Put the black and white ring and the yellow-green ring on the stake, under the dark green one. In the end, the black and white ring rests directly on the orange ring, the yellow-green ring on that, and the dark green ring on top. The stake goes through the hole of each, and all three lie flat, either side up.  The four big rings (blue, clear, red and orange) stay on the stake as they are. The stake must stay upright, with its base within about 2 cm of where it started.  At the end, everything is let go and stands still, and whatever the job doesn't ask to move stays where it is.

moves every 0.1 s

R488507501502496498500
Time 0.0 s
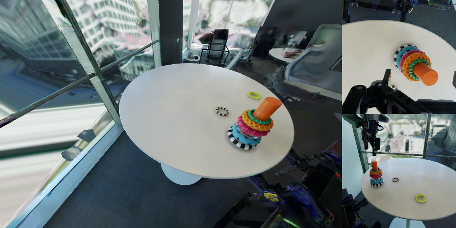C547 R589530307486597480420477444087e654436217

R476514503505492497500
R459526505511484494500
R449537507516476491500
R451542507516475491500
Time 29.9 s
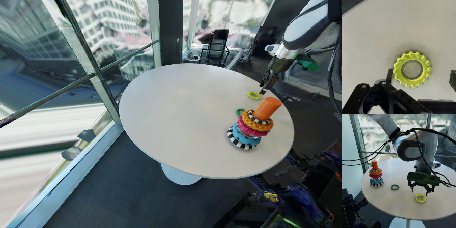C547 R624587375501600500449500414081e629452279

R496524515
R495513512
R496506510
R497504509
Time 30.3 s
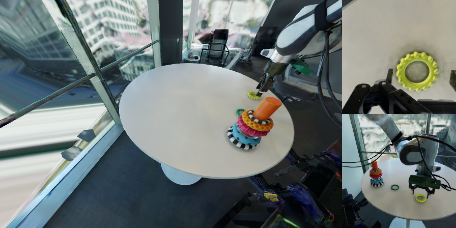C547 R623591377501600499449500414081e628455282

R498504507
R498505506
R498505505
R498505504
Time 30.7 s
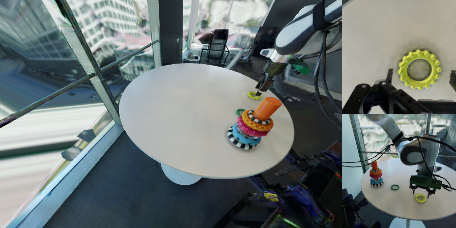C547 R623591378500600500450500413081e628455283

R499504503
R499502501
hold
hold
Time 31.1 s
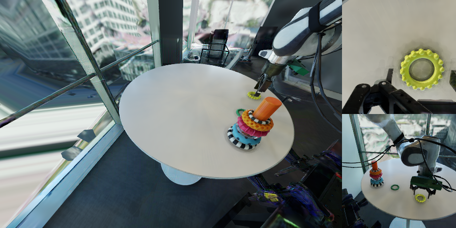C547 R623592379500600500451500413081e628457284

R500498499
R500498499
R500498499
R500498498
R501498498
R501499498
R500499498
R500499498
R500499498
R500499498
R500499498
R500499498
R500499498
R500503498
R499506497
R499509497
R499509497
R500511499
R500513500
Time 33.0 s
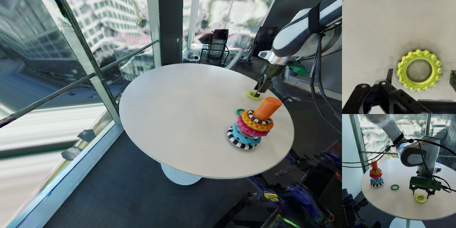C547 R622593378500600499451499413081e628457284

R500515501
R500516502
R501514503
R501512504
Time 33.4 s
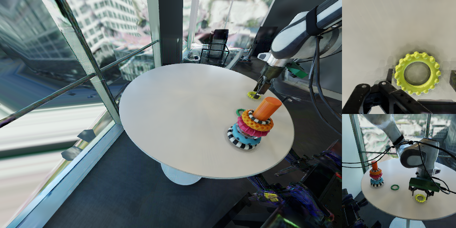C547 R622595377500600498451498413081e628457285

R501509505
R501508505
R501507505
R501507504
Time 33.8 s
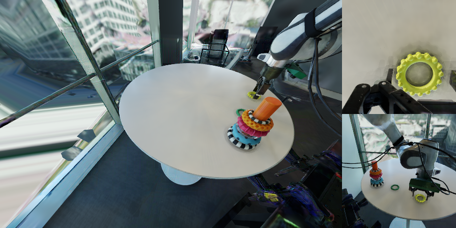C547 R622596378500600499451499413081e628458285

R500506503
R500503502
hold
R500499501
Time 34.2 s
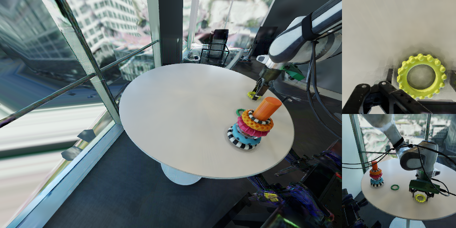C547 R622598378500600500451500413081e627459286

R500498501
R500498501
R500498501
R499498501
R499498501
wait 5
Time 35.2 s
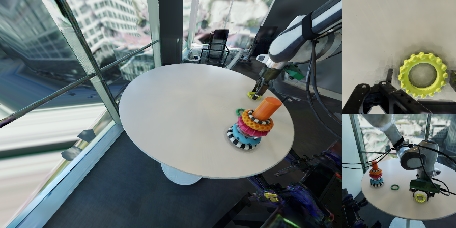C547 R622597379500600500451500413081e627459286

R500500499500500500460
R500500499500500500460
R500500499500500500460
R500500499500500500460
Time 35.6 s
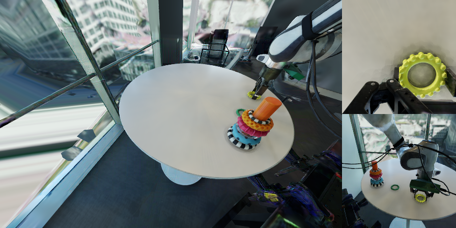C547 R622597379500600500451500413066e627459286

R500500498500500500460
R500500498500500500460
R500500498500500500460
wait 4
R499486497
R498472496
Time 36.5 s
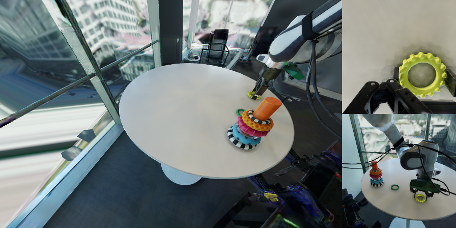C547 R622597379500600500451500413066e627458285

R492454486
R486439476
R480434464
R476433455
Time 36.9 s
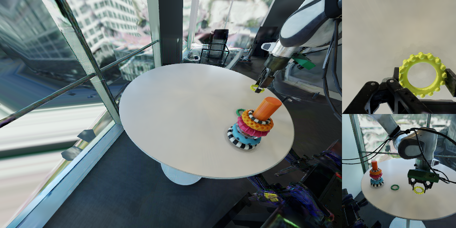C547 R617582375498600500452499412066e629450277

R474438448499502497490
R473443444499502497490
R473448443500502497490
R473452443500502497490
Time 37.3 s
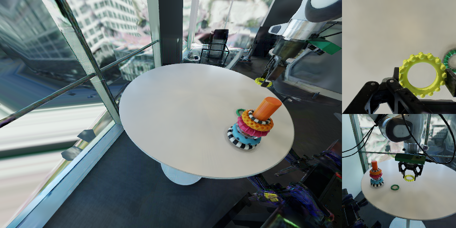C547 R606566361498600499453499412066e633441261

R472455442500502498490
R471456442501502498490
R470458442501502498490
R469459442501502498490
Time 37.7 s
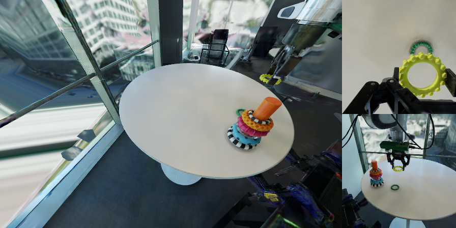C547 R595554345498600498453498412066e638436246

R468462441501502498490
R468465442502503498490
R468469442502503497490
R468472441502503497490
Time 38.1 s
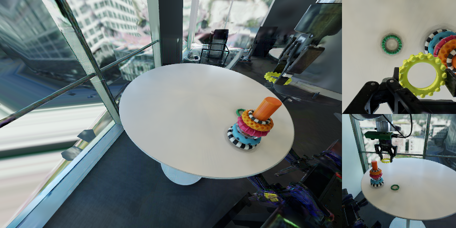C547 R583544327498600498453497412066e643434234

R468480442502503497490
R467487444502503498490
R474503455502503498490
R480516465501503499490
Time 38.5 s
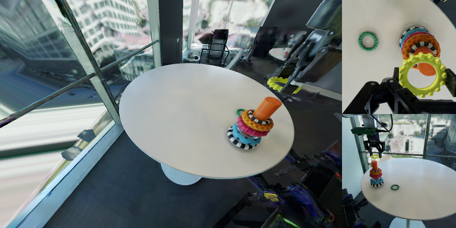C547 R573542311500600499454499411066e647434226

R490521481501503500490
R494521493501503501490
R496513501501504501490
R495507504501504501490
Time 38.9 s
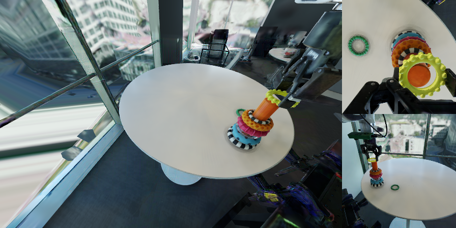C547 R572547306501600498454499411066e647435226

R494502505501504501490
R494501506502503501490
R494500506502503501490
R494500505502503501490
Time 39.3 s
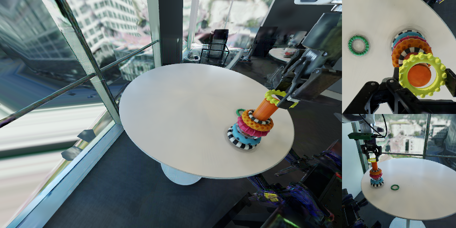C547 R572548307500600499453499412066e647434226

R495501504
R496501503
R498501502
R499500502
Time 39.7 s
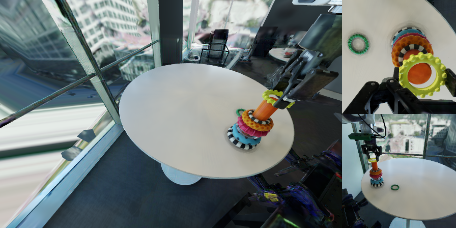C547 R571548307500600500451500413066e646434226

R500499502
R501498502
R501498503
R501498502
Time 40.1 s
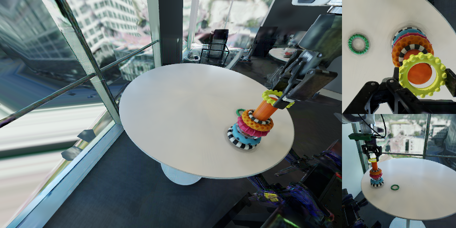C547 R571548307500600500451500413066e646434227

R500498502
hold
hold
hold
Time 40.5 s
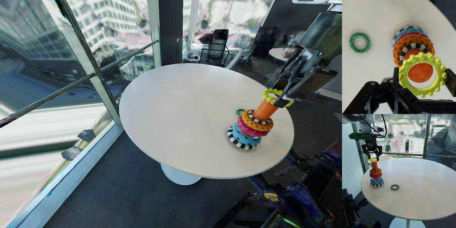C547 R570548308500600501452500413066e646434227

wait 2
R501504499498500499490
R501506500
R501509500497500498490
R500510501497500498490
R500507500
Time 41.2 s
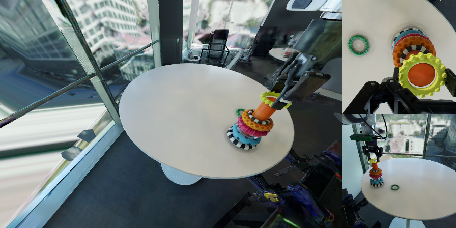C547 R571550308501600499451500413066e645434228

R500507500
R500507500
R500508500
R500509500
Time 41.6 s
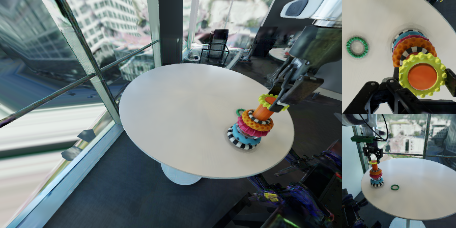C547 R571552308503600497451499413066e643434230

R499510501
R499511501
R499512501
R499513500502500502490
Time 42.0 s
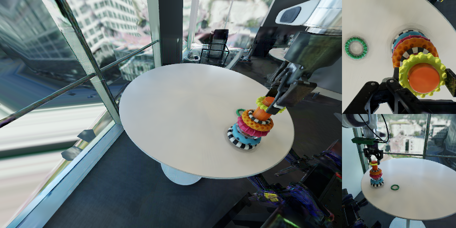C547 R571555308503600497451499413066e642434232

R500513500
R501513499
R502513498
R501513498
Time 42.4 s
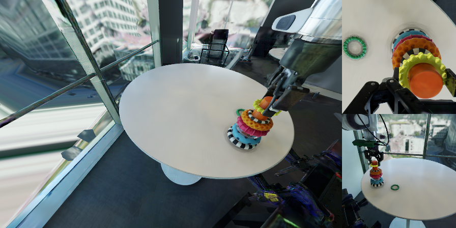C547 R570558308502600498451499413066e641434233

R501513498
R501513499
R501513499
R501513499
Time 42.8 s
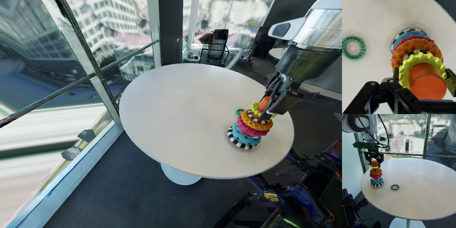C547 R570561308502600498451499413066e639435234

R502513498
R502513498
R502513498
R502513498
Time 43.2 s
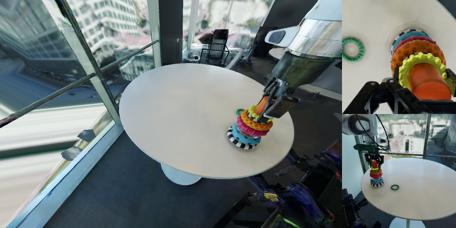C547 R570564308502600498451499413066e638435236

R501513499502500502490
R501513499
R500500500500500500490
R500500500
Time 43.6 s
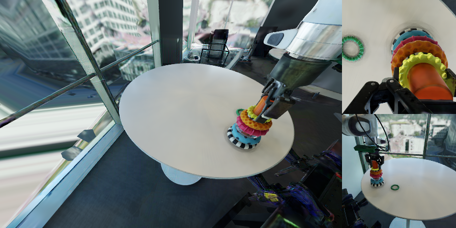C547 R570564309502600498451499413066e638435236

hold
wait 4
R501500499500500500516
R501500499500500500516
R501500499500500500516
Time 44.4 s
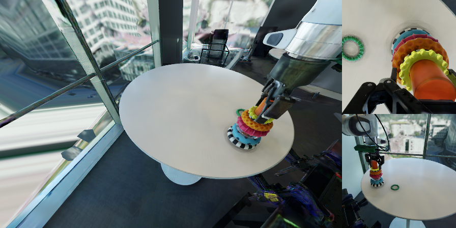C547 R570564309502600498451499413076e637435236

R501500499500500500510
hold
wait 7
R501486500
R501472500
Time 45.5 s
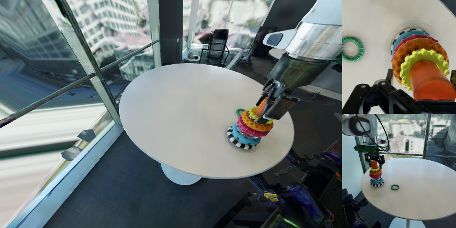C547 R570564309502600498451499413082e638435236

R500452501
R500437501
R501437504
R504444506
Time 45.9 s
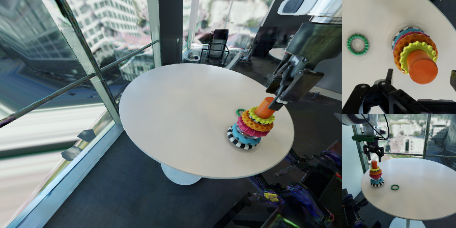C547 R570549309502600498451499413082e643434230

R514462522501500501495
R523477539501500501495
R532496554
R536509563
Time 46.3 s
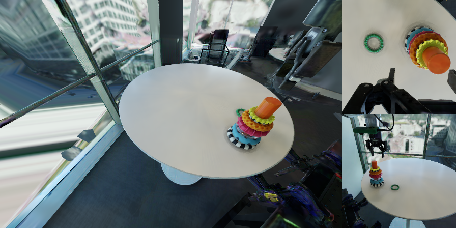C547 R576541318501600500449500414076e645434229

R534525565499497500500
R529536565500496501500
R522550559500496501500
R517560553501496501500
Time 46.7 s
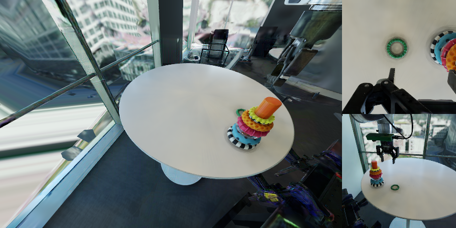C547 R587550333501600499450499413076e641435239

R509569539501496501500
R503575528501497501500
R498578518501497502500
R497579511501497502500
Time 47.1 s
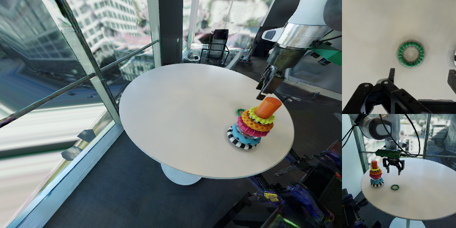C547 R589570340502600499451500413076e632438252

R498570508501498502500
R499560506501498502500
R498546506501498503500
R497535505501498503500
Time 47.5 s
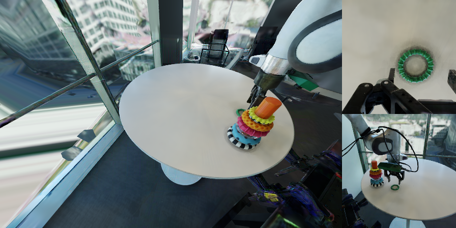C547 R589588340502600498452500412076e625443262

R497522506502498503500
R498512506502499503500
R498505507502499503500
R499502506502499503500
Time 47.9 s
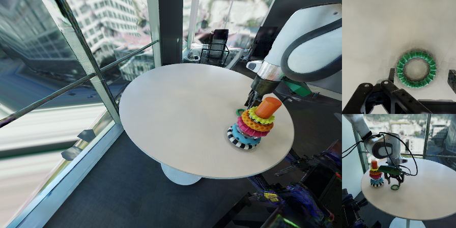C547 R589592340502600498452500412076e623445265

R499501506502498502500
R499501506502498502500
R499502504
R500502502
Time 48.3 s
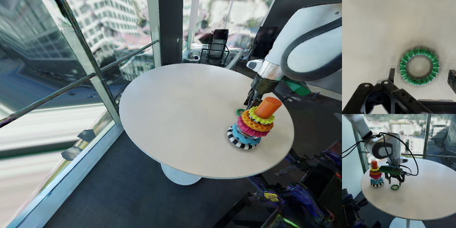C547 R589591342501600500453500412076e623445265

R500503501
R500502500
hold
hold
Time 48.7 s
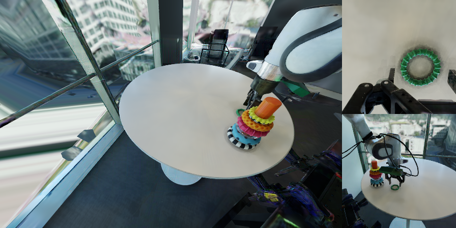C547 R589592342500600500453500412076e623445266

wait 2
R500503499
R501507499
R501510499
R501509499
R501509499
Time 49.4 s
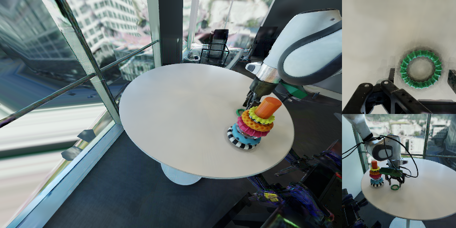C547 R589594342500600500453500412076e622446267

R501509499
R500510499
R500509499
R500507499
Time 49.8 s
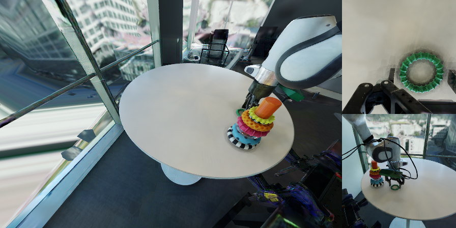C547 R589597342500600500453500412076e621447268

R501504499
hold
hold
hold
hold
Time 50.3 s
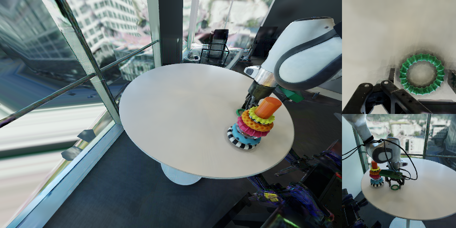C547 R589597342500600500453500412076e621447269

R500500500499500500460
R500500500499500500460
R500500500500500500460
R500500500500500500460
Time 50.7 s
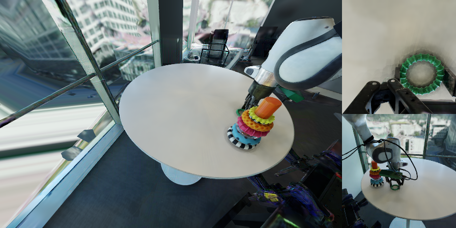C547 R589597342500600500453500412063e621447269

R500500499500500500460
R500500499500500500460
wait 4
R500486500
R500472500
R500450499
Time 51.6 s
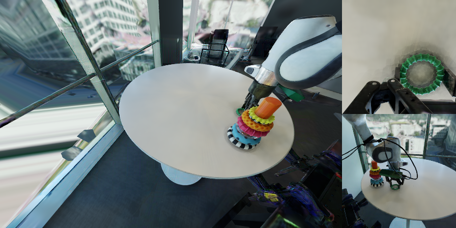C547 R589595342500600500453500412063e622446267

R501431498
R503418498
R505412498
R506415497
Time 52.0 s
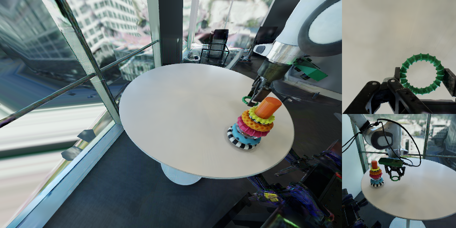C547 R588575342498600500455499411063e629440256

R506420497500502498490
R501428488500503497490
R497435480500503497490
R488442465500503497490
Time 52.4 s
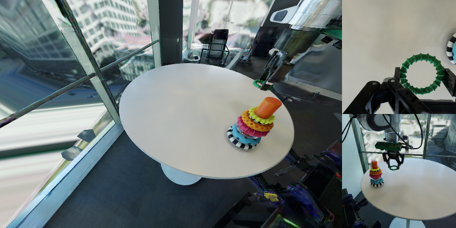C547 R587555340498600500455499411063e637436244

R481447453500502497490
R476455443500502497490
R475462437500502497490
R477475434501503497490
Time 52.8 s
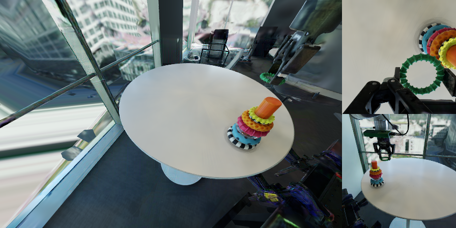C547 R577543325498600499456498410063e642434234

R478486434501503498490
R485504446501503498490
R491518458501503498490
R498522475500504499490
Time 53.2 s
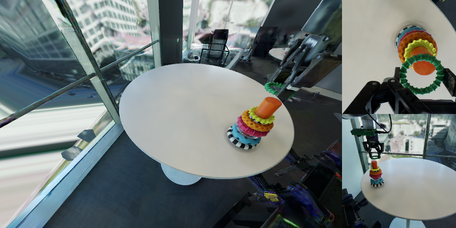C547 R571544310500600499456499410063e646434227

R500521488501504500490
R500512496501504501490
R499505499501504501490
R497501500501504501490
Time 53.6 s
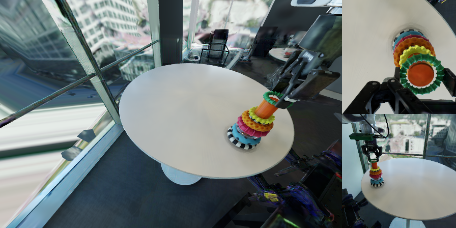C547 R572548307501600499456500410063e646434226

R497499501501504501490
R497499501501503500490
R498499501501503500490
R498499500
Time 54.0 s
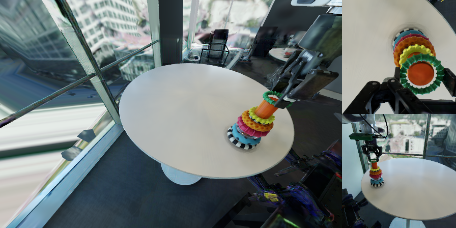C547 R571548308500600500454500411063e646434226

hold
hold
hold
R502500502
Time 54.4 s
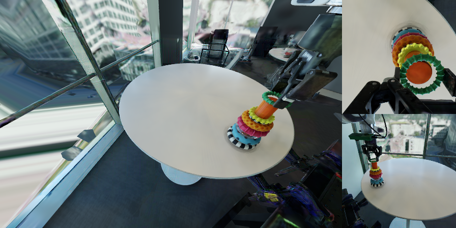C547 R570548307500600500453500412063e646434227

R502500502
R502500502
R501500501
hold
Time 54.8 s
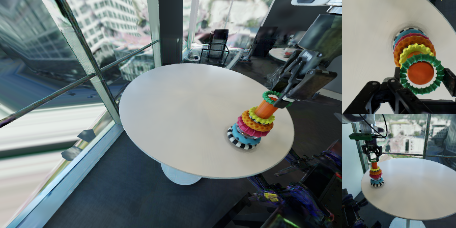C547 R571548308500600500453500412063e646434227

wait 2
R500503500
R500506499498500499490
R500508499
R499510499
R499511500
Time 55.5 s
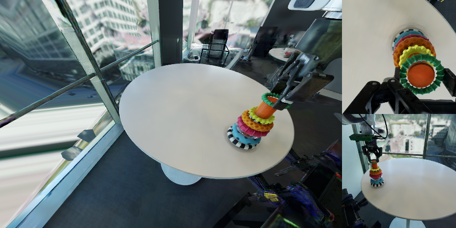C547 R571550307501600499453500412063e645434228

R499511500
R499512500
R500513500
R500513500
